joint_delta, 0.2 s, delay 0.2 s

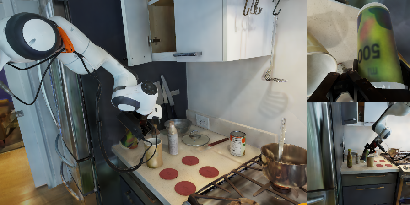R joints 3 24 -1 -111 66 140 -46, 681 122 182, 32 60 -73, -4 78 62, 63. Camera -1 -569 565, 75 62 -25, 62 -78 -9

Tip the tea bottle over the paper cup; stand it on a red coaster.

R440514503496568347586460
